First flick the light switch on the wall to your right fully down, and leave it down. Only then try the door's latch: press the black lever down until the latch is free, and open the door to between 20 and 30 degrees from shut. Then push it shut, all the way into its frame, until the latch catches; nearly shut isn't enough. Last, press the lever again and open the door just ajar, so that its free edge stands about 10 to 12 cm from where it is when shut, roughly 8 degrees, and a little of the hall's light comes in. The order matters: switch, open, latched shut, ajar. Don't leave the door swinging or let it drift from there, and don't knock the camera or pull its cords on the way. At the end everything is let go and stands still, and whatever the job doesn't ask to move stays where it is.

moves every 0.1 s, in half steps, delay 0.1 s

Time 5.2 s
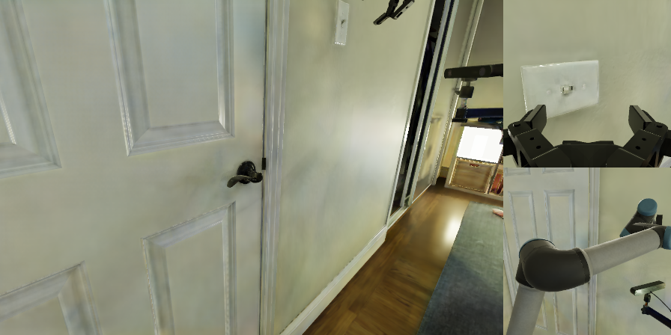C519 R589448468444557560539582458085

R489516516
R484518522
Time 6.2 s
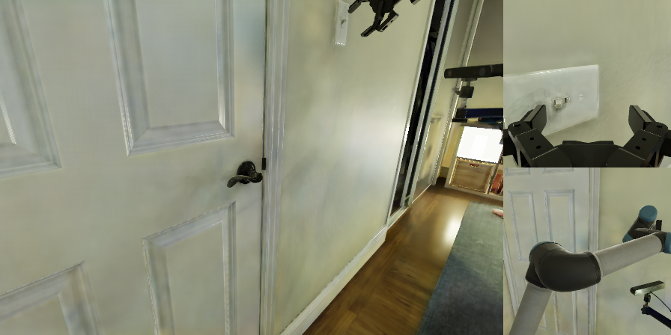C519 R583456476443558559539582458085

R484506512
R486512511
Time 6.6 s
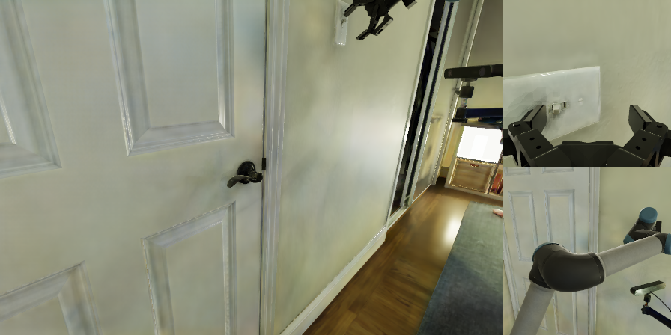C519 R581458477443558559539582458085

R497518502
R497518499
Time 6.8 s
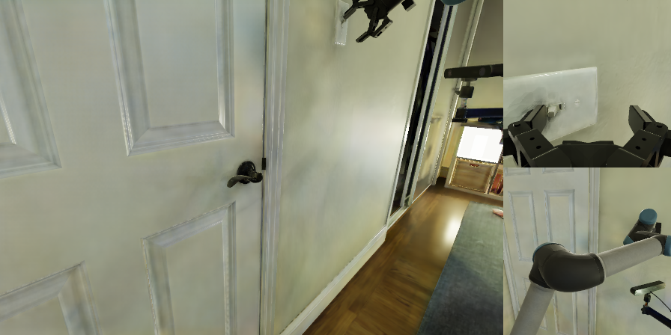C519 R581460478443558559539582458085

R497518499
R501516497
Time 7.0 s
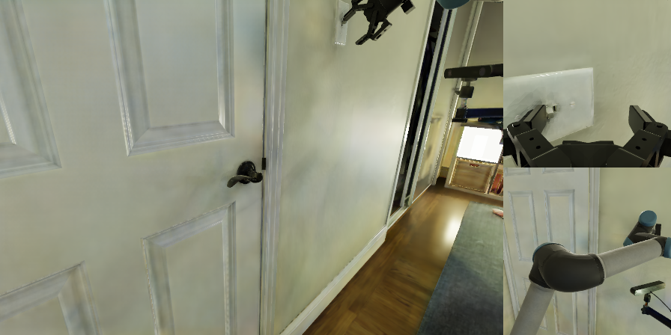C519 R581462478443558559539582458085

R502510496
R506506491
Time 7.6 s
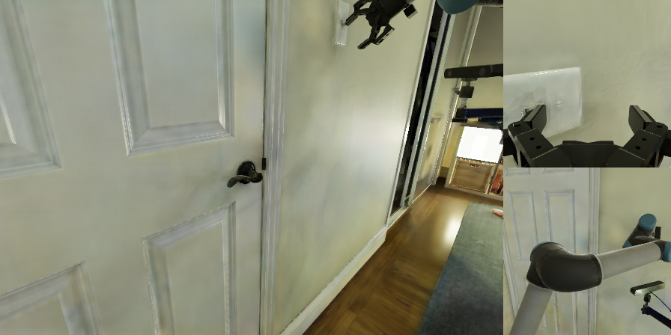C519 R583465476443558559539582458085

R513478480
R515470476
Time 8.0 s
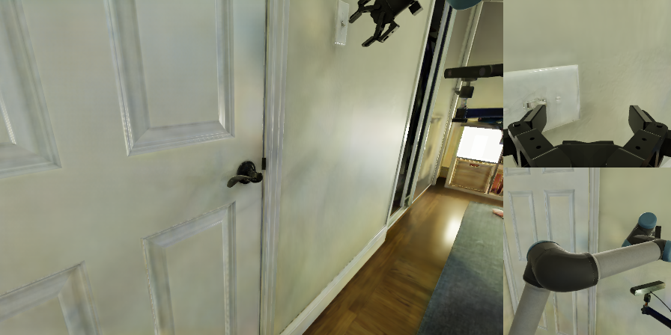C519 R585462472443558559539582458085

R506484487
R503488493
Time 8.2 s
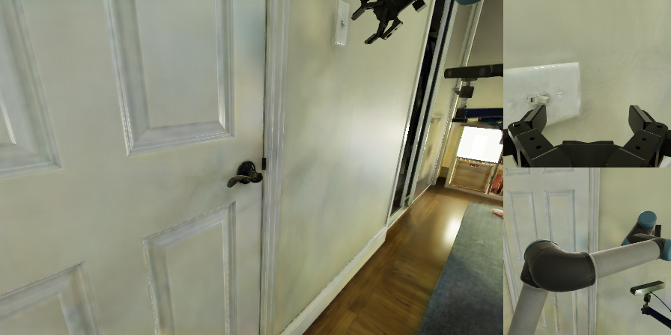C519 R586461471443558559539582458085

R502490496
R501490497
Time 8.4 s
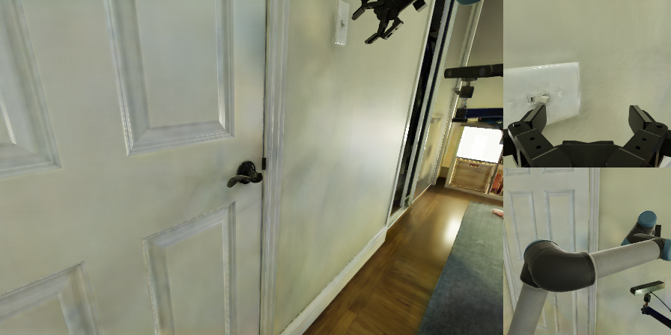C519 R586461471443558559539582458085

R501490497
R501490497
R501492497
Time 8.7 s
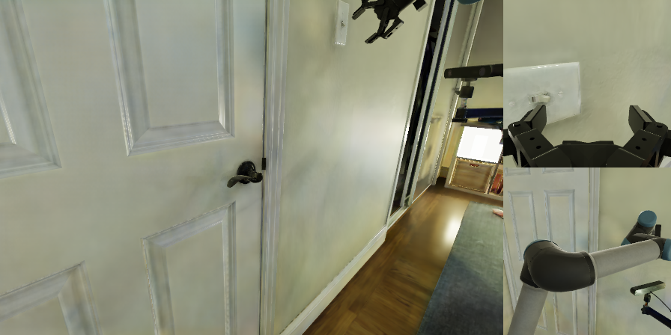C519 R586461471443558559539582458085

R501494497
R500496500
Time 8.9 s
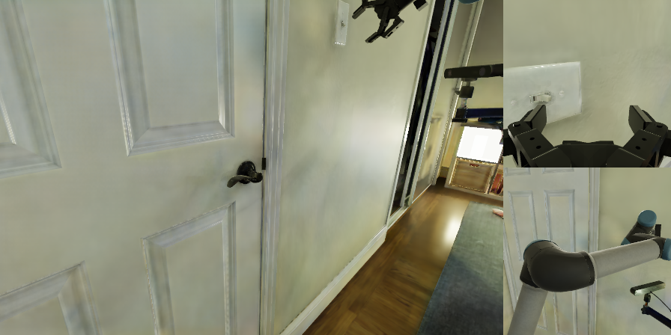C519 R586460471443558559539582458085

R500498500
hold
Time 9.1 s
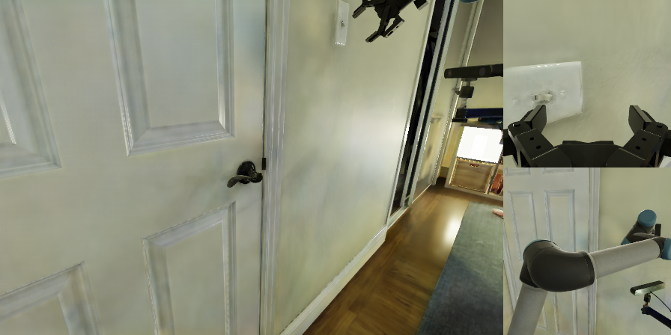C519 R586460471443557559539582458085

hold
hold
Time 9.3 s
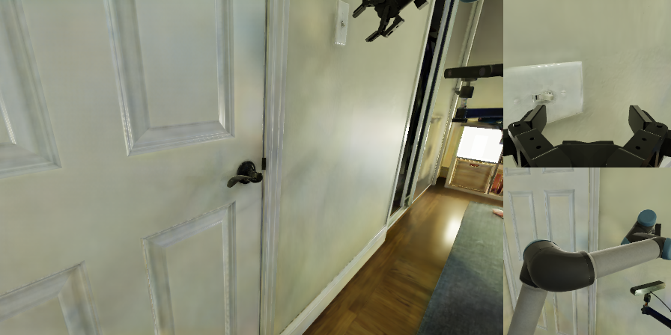C519 R586460471443557559539582458085

R485504488
R442510454503500498500
R387520401507498496500
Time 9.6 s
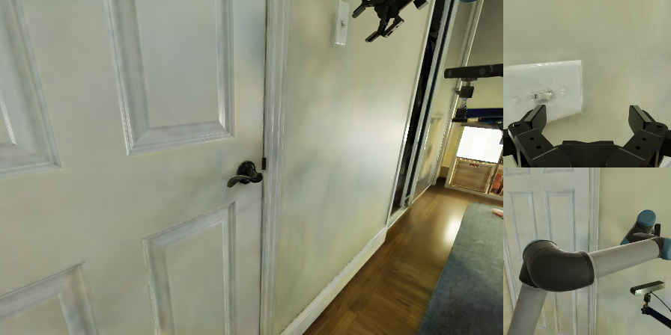C519 R583460468443557559540582458085

R343528349511498495500
R331530307512498497500
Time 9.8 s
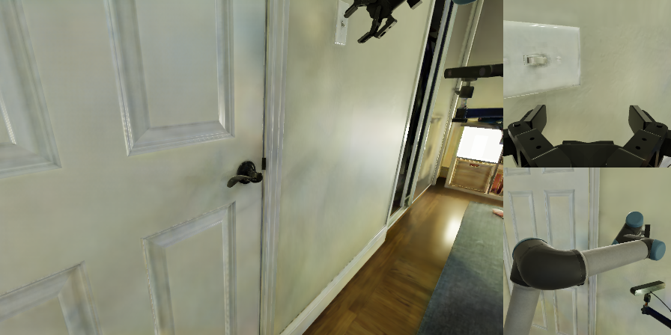C519 R569463456444557560542582461085

R339532278514500500500
R365532268514500503500
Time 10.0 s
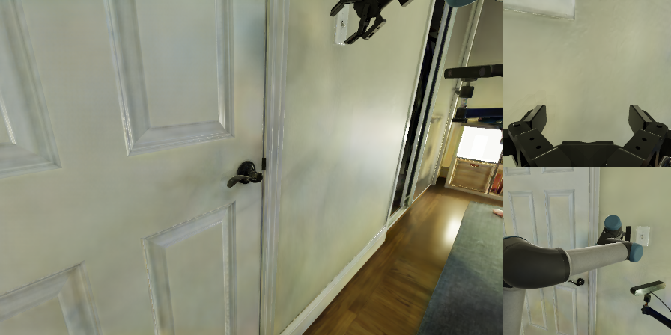C519 R554466436444554563542584465085

R398530282513500506500
R435522321512498507500
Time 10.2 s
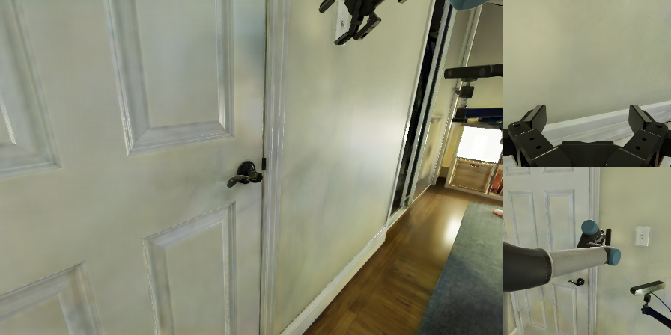C519 R543469416443551565541586469085

R464514381508500505500
R487506447
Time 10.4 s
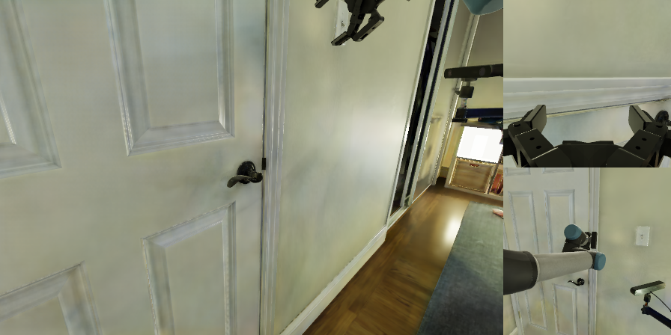C519 R539471402442548566539587472085

R496500486
hold
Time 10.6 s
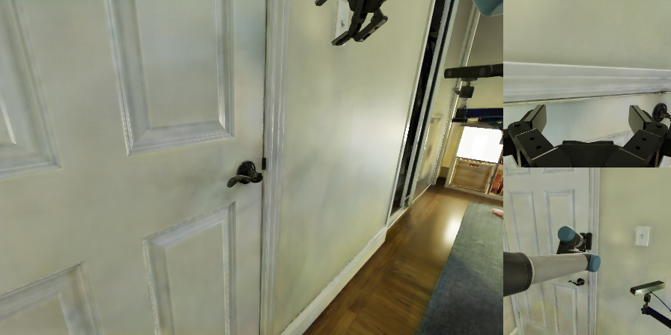C519 R539471401442547567539587471085

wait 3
R497504502
R483520506502500503500
R464542514505498504500
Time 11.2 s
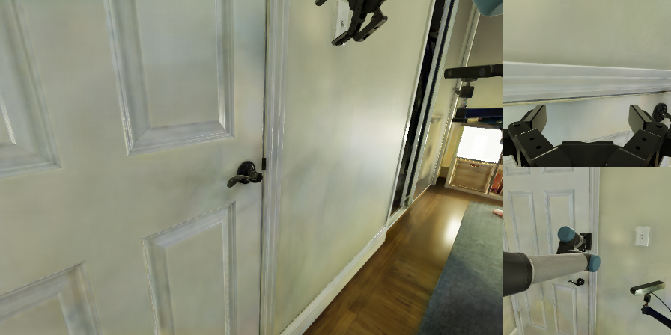C519 R538472401442547567539588472085

R444568517505498504500
R430592517505500504500
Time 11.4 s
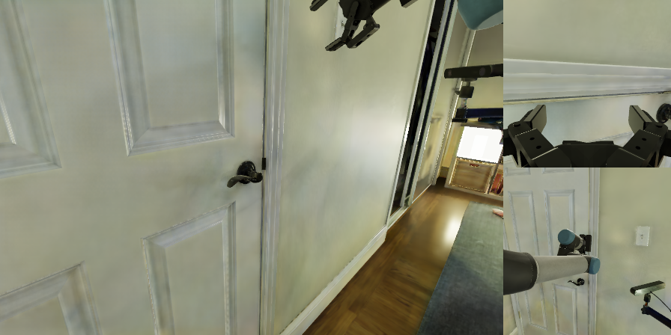C519 R534476402441544567537589474085

R419614511504500507500
R412632504506500510500
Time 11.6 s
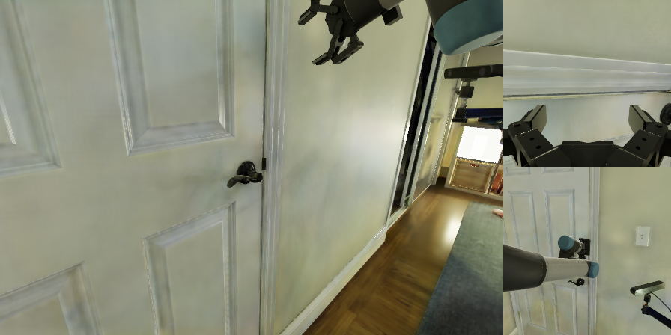C519 R526485404440542569535590476085

R411644491506500510500
R413656475506500510500
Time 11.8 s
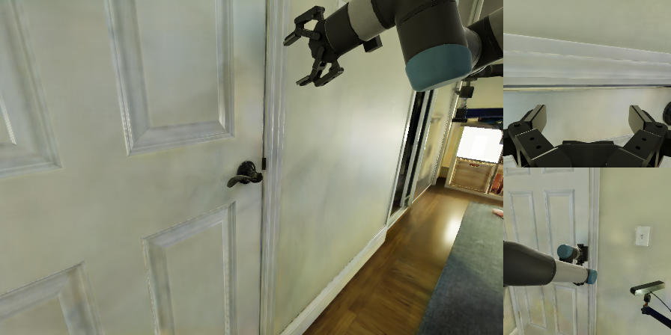C519 R518497403438537569532592478085

R419662462506500510500
R430662450506498513500
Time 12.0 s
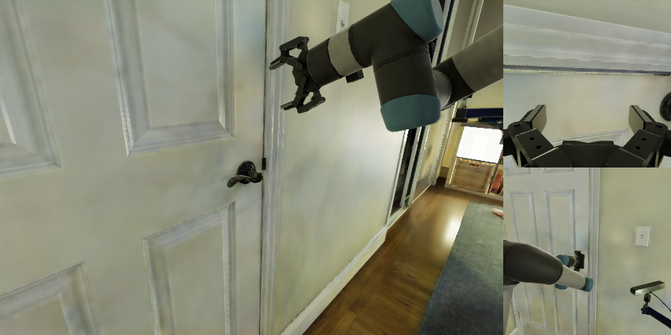C519 R511511400437533570528594481085

R442658440506498513500
R456652431503498512500
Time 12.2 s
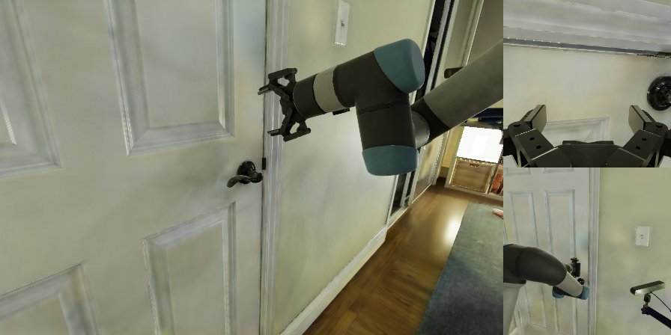C519 R505524395435529571524596483085

R466640429503500512500
R477624431502500511500
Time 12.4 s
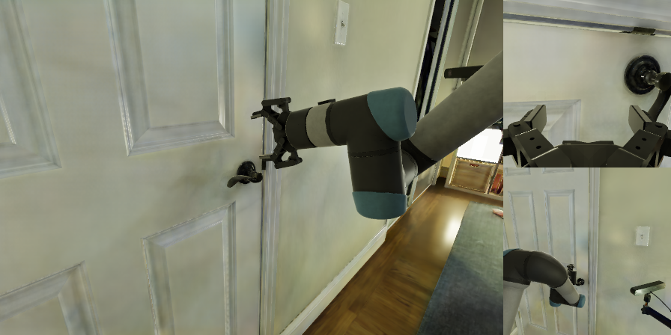C519 R501537388434525571520597484085

R488602441503500508500
R496578453502498506500
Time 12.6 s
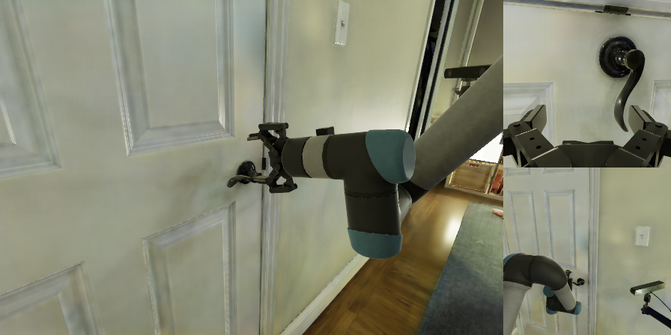C519 R500546383433522571516598486085

R499552469
R500528486
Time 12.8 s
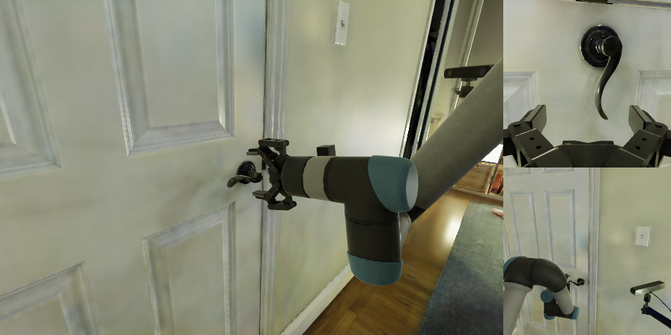C519 R500550379432520571515598487085

R500516496
R501510497
